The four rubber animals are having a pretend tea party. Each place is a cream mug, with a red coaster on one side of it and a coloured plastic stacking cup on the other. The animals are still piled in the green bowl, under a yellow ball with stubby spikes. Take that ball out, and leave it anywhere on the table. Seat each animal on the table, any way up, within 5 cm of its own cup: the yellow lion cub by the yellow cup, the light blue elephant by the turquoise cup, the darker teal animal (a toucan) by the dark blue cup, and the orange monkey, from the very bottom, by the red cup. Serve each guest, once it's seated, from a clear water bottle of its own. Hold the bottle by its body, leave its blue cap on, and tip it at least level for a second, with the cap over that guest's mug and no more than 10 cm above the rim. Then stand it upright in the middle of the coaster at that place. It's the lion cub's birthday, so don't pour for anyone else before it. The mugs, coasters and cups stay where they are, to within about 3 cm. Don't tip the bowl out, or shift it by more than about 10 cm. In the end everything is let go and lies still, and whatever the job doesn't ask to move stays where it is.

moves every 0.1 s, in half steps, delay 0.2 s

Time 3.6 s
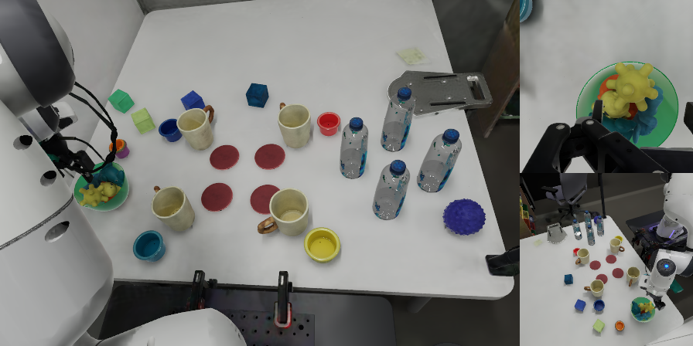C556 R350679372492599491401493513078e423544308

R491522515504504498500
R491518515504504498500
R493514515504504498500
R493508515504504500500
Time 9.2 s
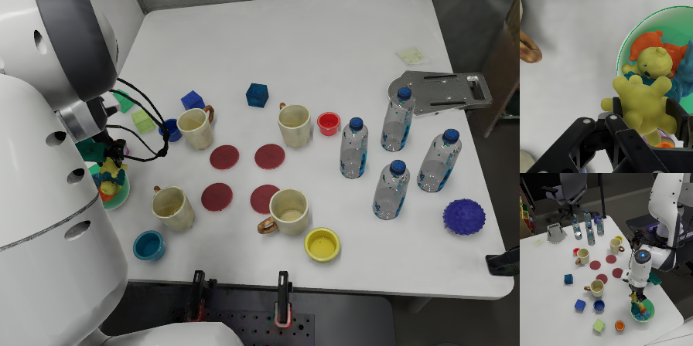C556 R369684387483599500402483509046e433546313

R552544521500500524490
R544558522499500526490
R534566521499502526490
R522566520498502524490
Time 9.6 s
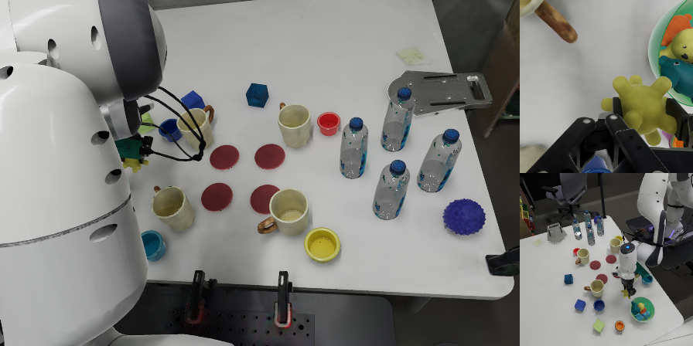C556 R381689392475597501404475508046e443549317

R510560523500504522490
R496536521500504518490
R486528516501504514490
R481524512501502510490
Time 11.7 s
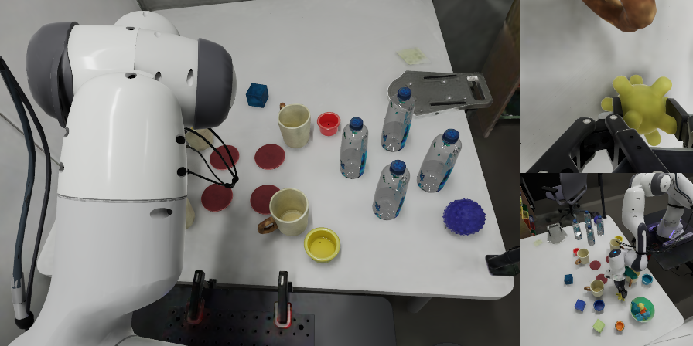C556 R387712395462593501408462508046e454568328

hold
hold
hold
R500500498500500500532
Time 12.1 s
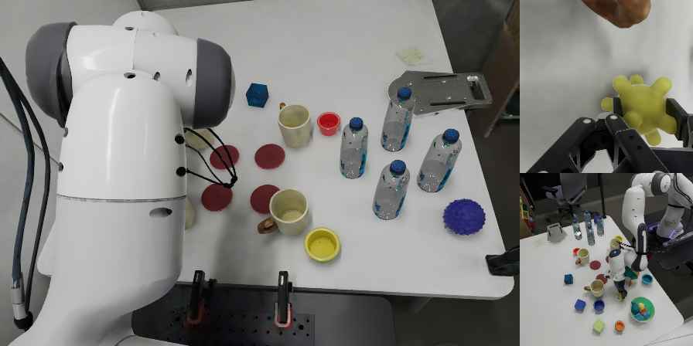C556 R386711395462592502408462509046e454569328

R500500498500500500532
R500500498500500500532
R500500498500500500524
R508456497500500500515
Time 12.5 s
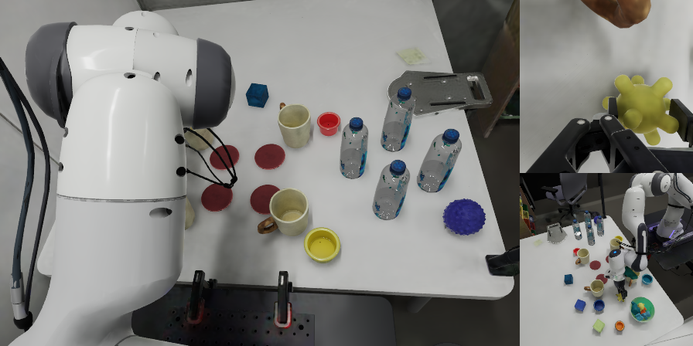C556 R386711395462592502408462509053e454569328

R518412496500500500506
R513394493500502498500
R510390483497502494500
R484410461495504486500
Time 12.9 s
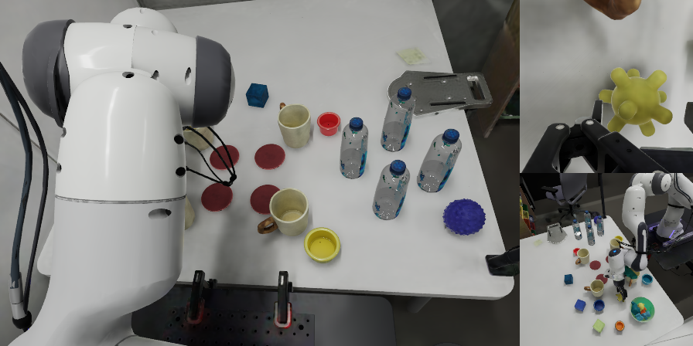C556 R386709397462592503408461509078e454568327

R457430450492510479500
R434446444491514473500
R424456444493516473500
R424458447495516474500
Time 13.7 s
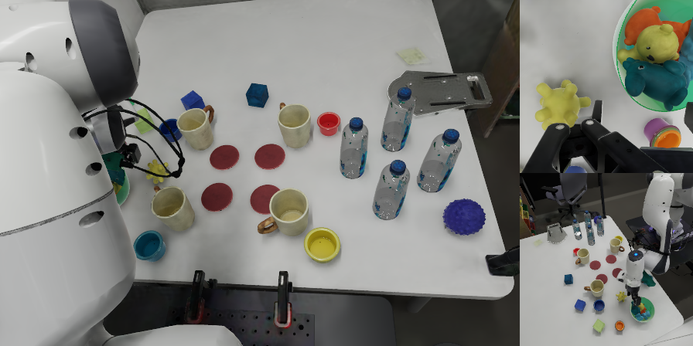C556 R366692391474596507405473517078e432552317

R442468466496516478500
R445472470496514478500
R453476475496514480500
R466480479496512482500
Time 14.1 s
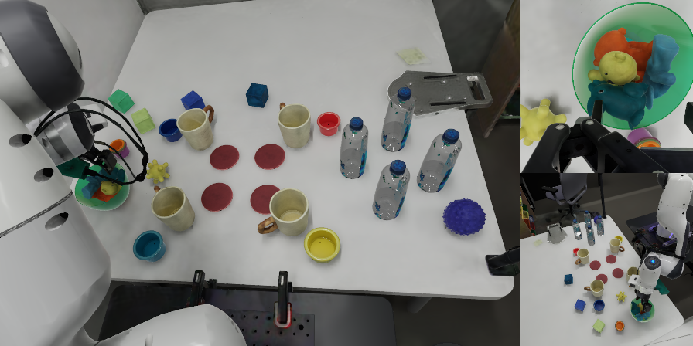C556 R353688386481598508405480523078e420549311

R489486489496510484500
R497490492494510483500
R501494494494512483500
R499496494494512483500
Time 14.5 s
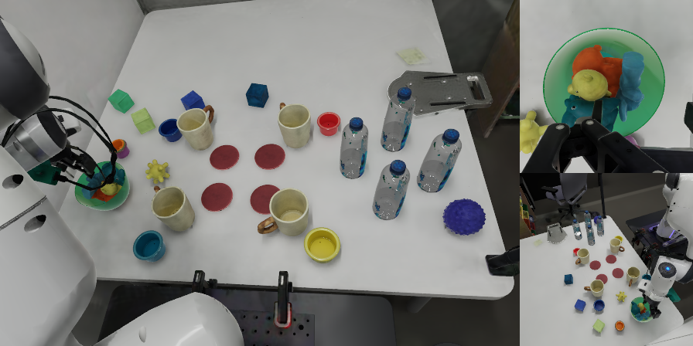C556 R344685382486599509405485527078e413549307

R497498492494510483500
R499502494496510484500
R506512497497508486500
R510520501497506488500
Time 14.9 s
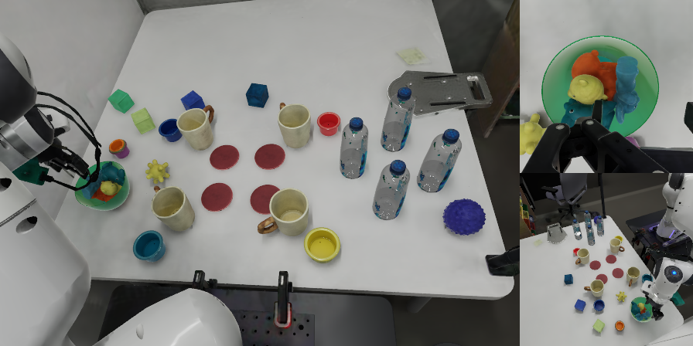C556 R342683381491599507406489531078e411549305

R514528503497506488500
R517524504497506488500
R517518504497504490500
R515512505497504490500
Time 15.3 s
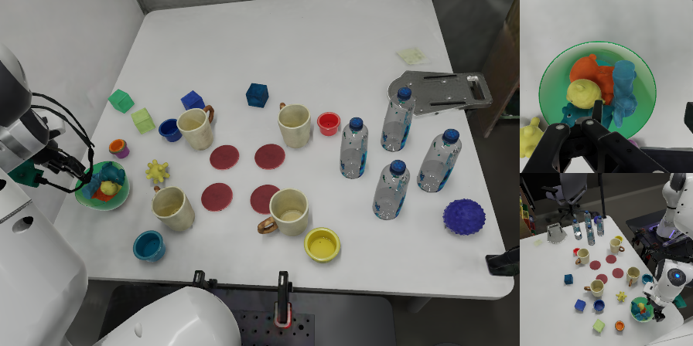C556 R340685381493600507406491533078e409550305

R516508502497504490500
R516506502497504490500
R516506500497504490500
R512506503499502494500
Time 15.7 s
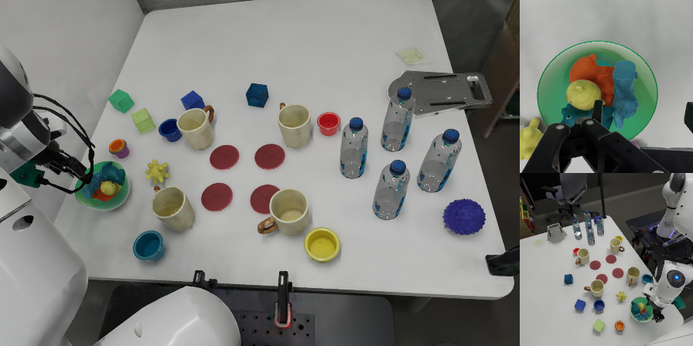C556 R341686381494600507406492533078e408552305

R508506501
R506504499
hold
hold
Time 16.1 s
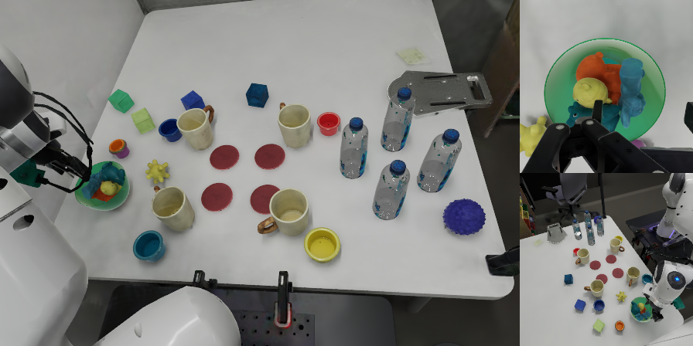C556 R342687381497600506406495534078e408552306

hold
hold
R500498500500500500460
R500498500500500500460
R500516502500496500463
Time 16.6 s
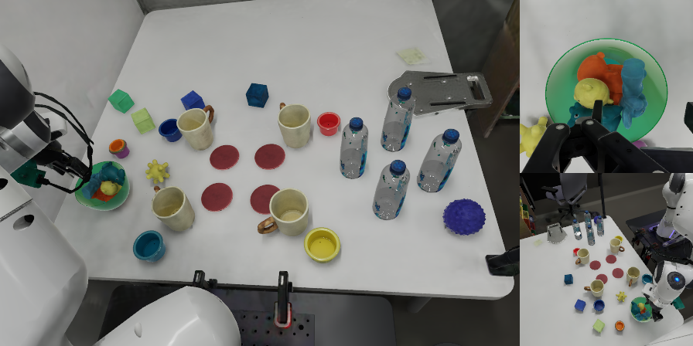C556 R342687381497600506406495534078e408552306

R500534504500490500472
R500556504500490500482
R497568508500490502491
R493568511500490504500
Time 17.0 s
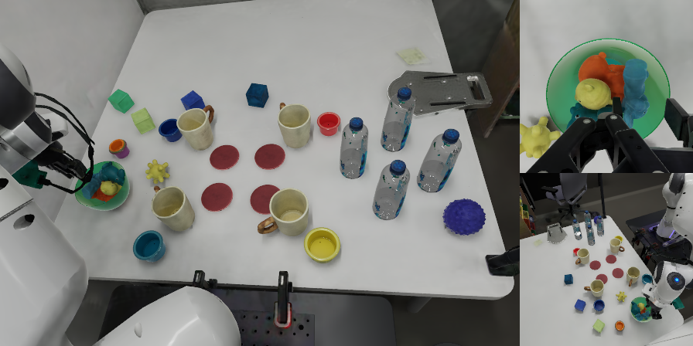C556 R343689381498600506406497533042e408553306

R489562513502492504500
R488550515503492506500
R486540516503494506500
R487528513503494506500
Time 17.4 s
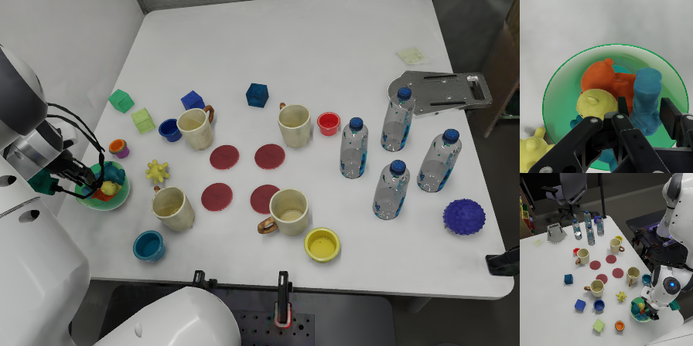C556 R344698380500600505405498531037e406558309

R487524513503494506500
R489522511505494506500
R489524511505494506500
R489526511505496506500
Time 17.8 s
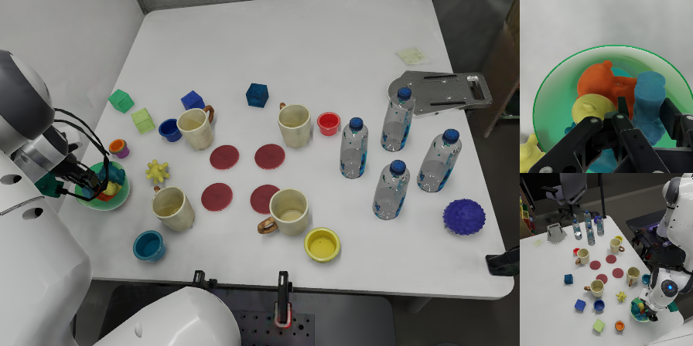C556 R344702381500600504405498530037e405562310

R491522509503496506500
R493518509502496504500
R493514507502496504500
R493510507502496504500
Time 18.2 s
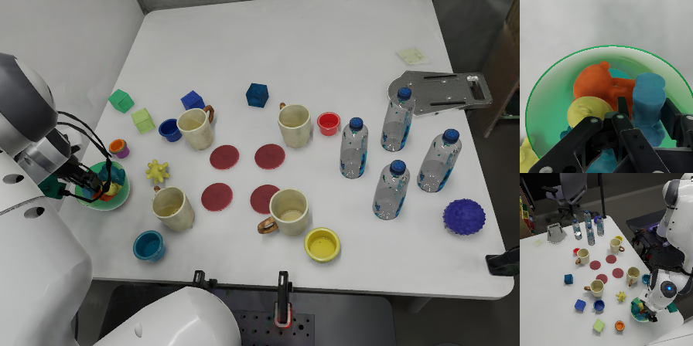C556 R343704381499600505405498530037e405564311

R493508507502496504500
R493508507502496504500
R495506507502496504500
R496504504
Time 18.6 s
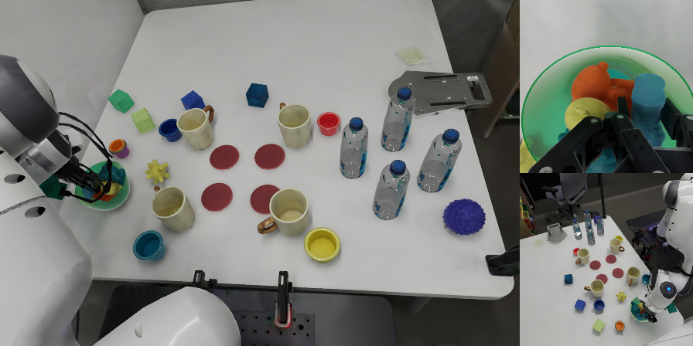C556 R343705382499600505405498530037e405564311

R498502502
hold
hold
hold
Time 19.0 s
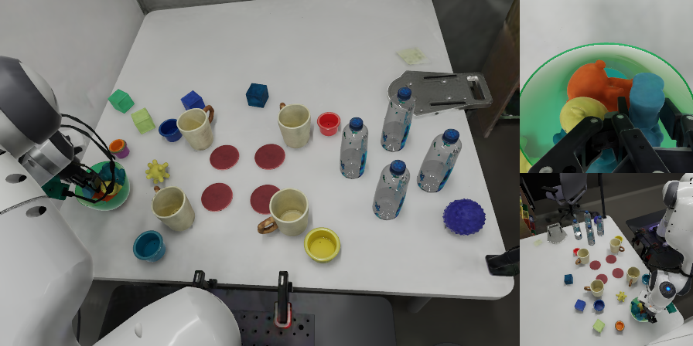C556 R342706382498600506404496528037e405565312

hold
R500498498500500502463
R500498498500500502463
R500498498500500500466
R502500496498500500476
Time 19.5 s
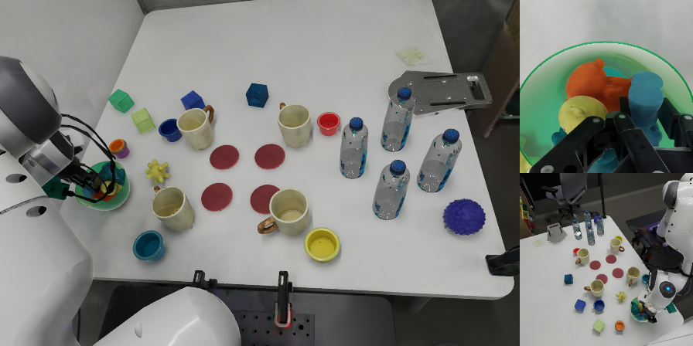C556 R342706383497600506404496528029e405565312

R502500496498500500479
R502500496500500500479
R502500496500500500479
R502500496
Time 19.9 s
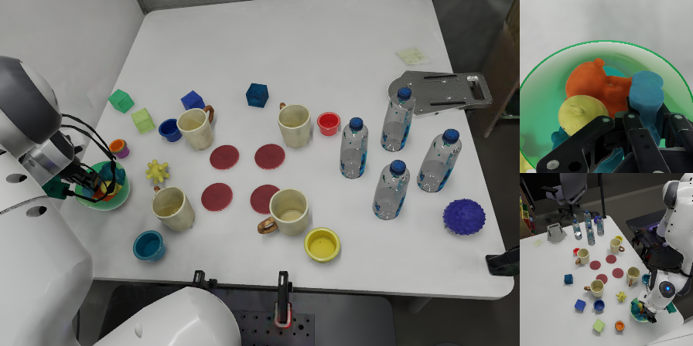C556 R342705383497600506404495528021e405565312

R502500496
R502500496
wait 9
R500480498
R500462498
R496418496
R494378497
R497362494
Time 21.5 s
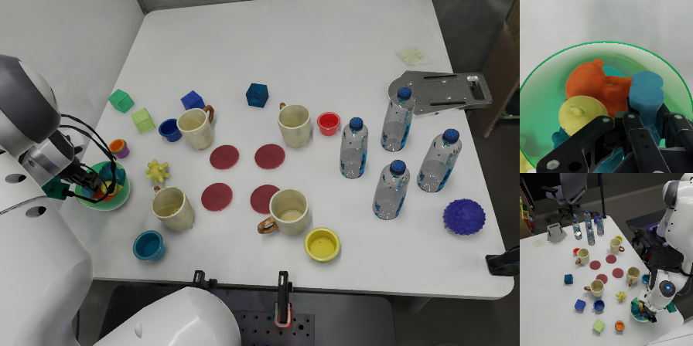C556 R342704383496600506404495528021e405563311

R501362490
R514388476496508500490
R522414464498516502490
R538448442501528508490
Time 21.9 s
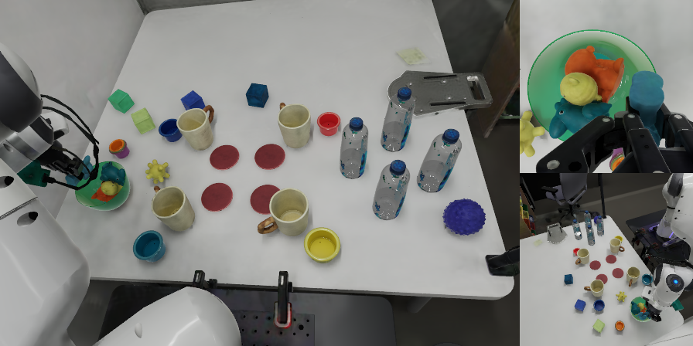C556 R340687383496600508404493528021e408554307

R547468427503538514490
R554484416506544516490
R559490411503544514490
R556490418503540512490
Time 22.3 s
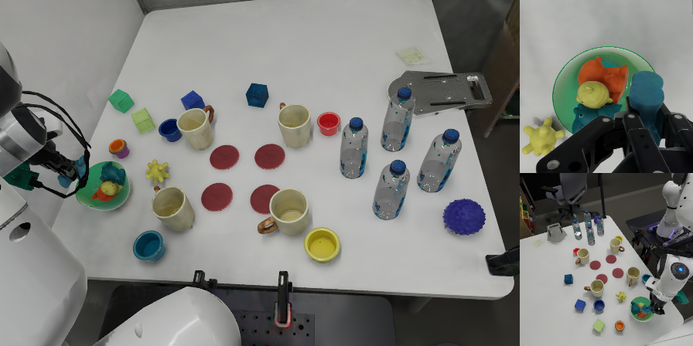C556 R343680377493599509407490537021e411545302

R552494422501538510490
R551498426501536508490
R549502427498536504490
R544518435502540504490
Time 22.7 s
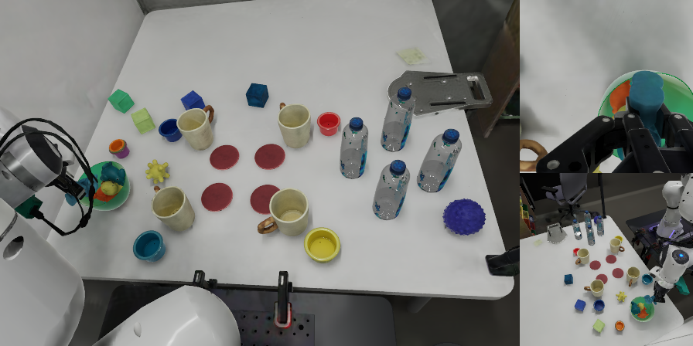C556 R352683363488599511418484555021e414538295

R536532444507544505490
R526550459513546505490
R517564472515546505490
R503552492513534505490
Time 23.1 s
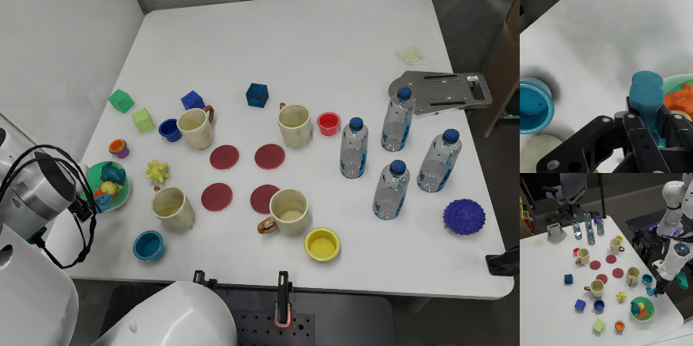C556 R360688352489598514431483570021e413536291

R492558505508522503490
R488556517506514503490
R489546525506510501490
R485544528506508501490
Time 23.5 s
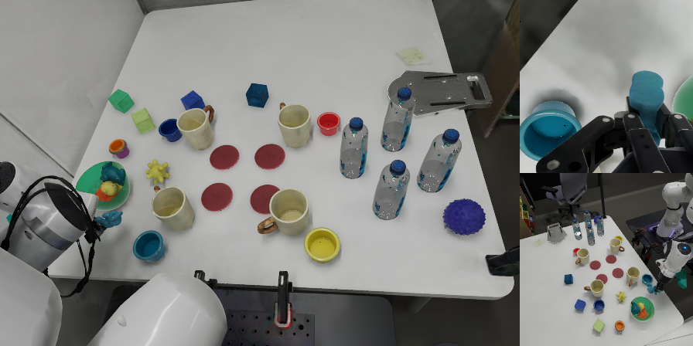C556 R364696346491598519442479579021e405539288

R477542529504506502490
R473540527
R471538527
R470534525
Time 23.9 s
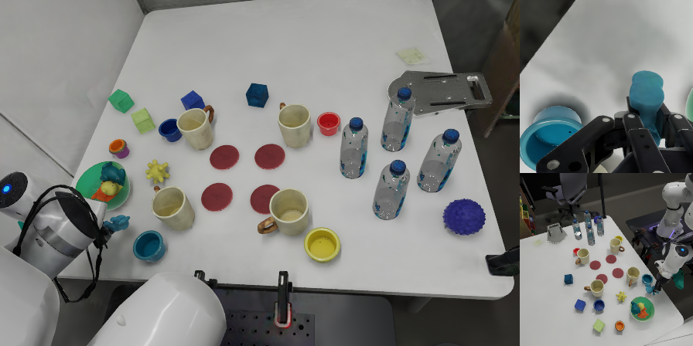C556 R366701346492597521445478580021e402543290

R470532523
R470530521
R470530521
R470528519
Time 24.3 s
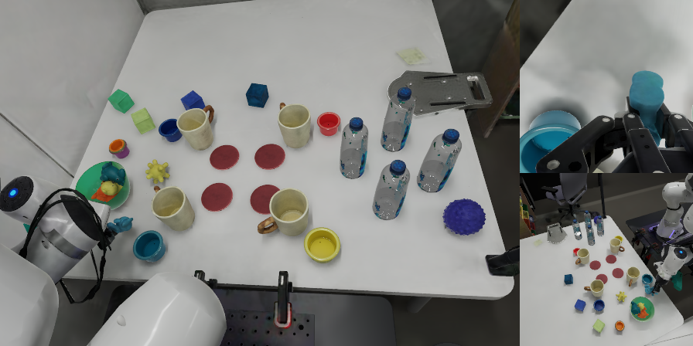C556 R366704346492597521445478580021e400546291

R470522519
R470518519
R470514519
R470510519
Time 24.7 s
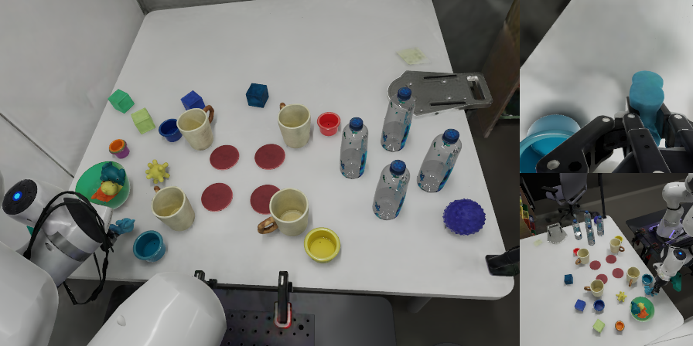C556 R366707346492597521445478580021e398548292

R470510519
R470510519
R476510517
R485510512
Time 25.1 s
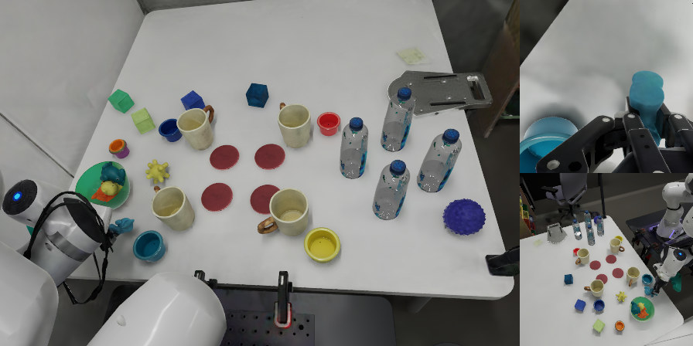C556 R365707347492597522445477580021e398549293

R493506507
R498502504
R502498500
R502498500
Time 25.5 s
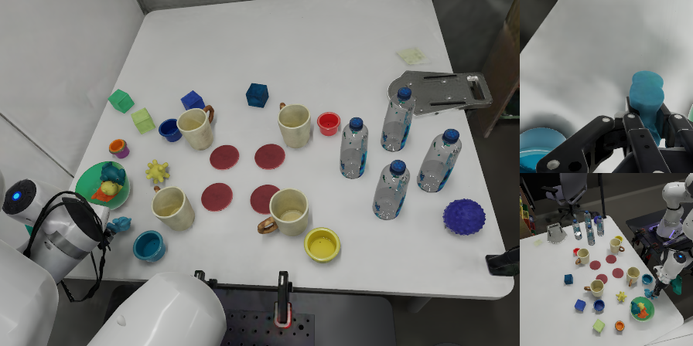C556 R362709349491597522446476581021e396551293

R502498500
R502496500500500500540
R502496500500500500540
R504496500500500500540
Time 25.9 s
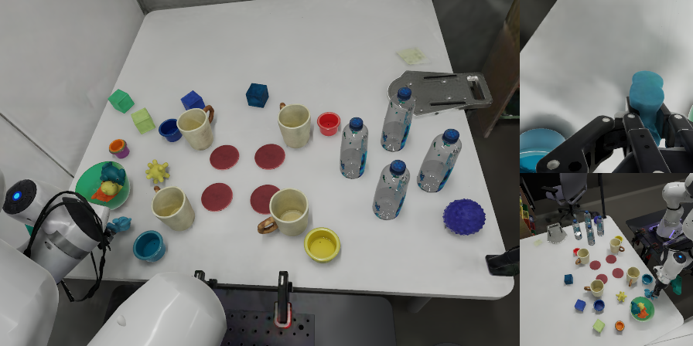C556 R362709349491597522446476581021e396551294

R504498500500500500540
R502498498500498500535
R502496496500498500526
R503452492500498500517
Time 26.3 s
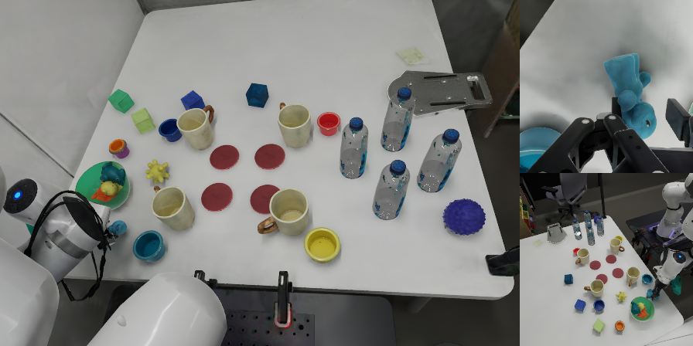C556 R362709349491597522447476581048e397551294

R505408485500498500508
R507392493498496498500
R514390497495496492500
R514410521493492487500
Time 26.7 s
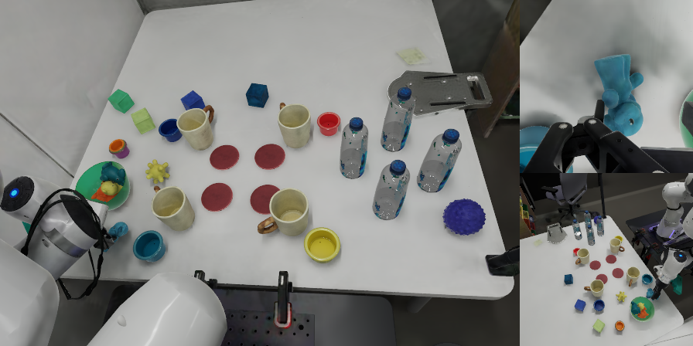C556 R361705350489597523447475581074e398549293

R513430545490488483500
R509448563488486481500
R502460582490486483500
R501468592491486487500
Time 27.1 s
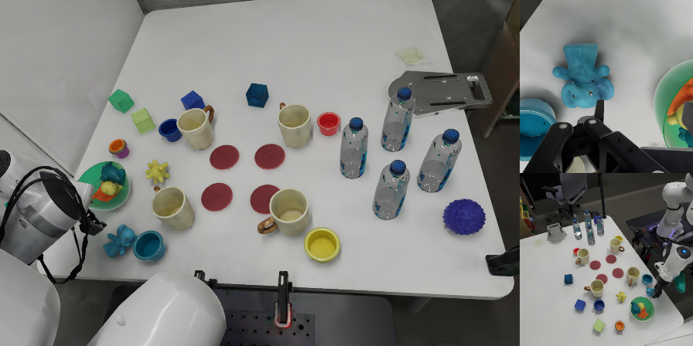C556 R360693354492598520444479580074e404540289

R500474595493484487500
R496482595493484489500
R491490591493484491500
R490498583493484491500
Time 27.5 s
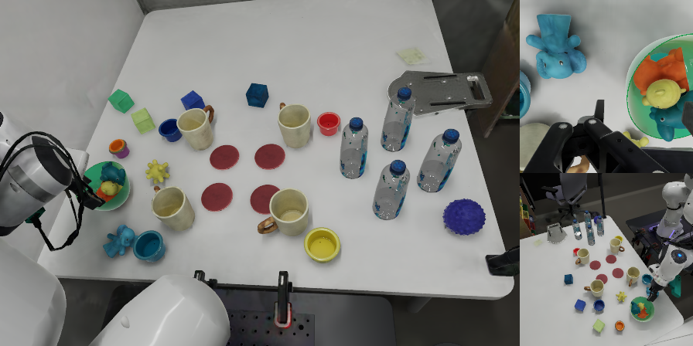C556 R360686368496599516439485578074e408540292

R491504569493486491500
R492506557493486493500
R493506547493486493500
R494506539493486493500
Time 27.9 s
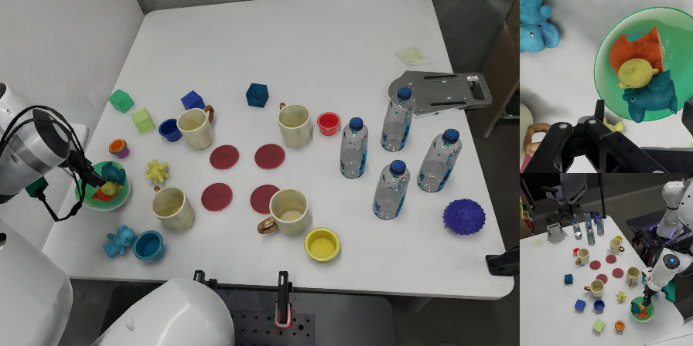C556 R359684379497599514435487575074e409543297

R495506533493488493500
R497506526495488492500
R498512520495490492500
R500518516495490492500
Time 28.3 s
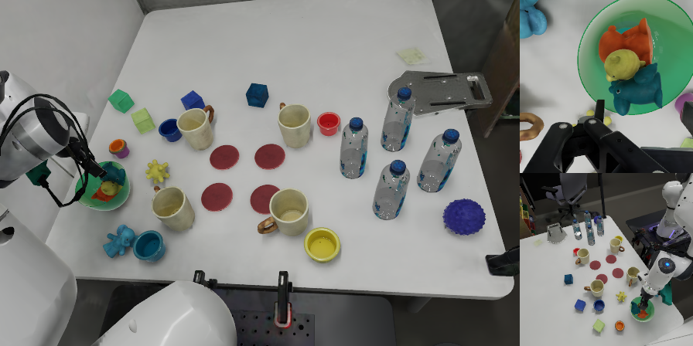C556 R358683385497599512431489572074e409545300

R501522514495490492500
R503524514495490494500
R503520512495492494500
R505514508495492494500
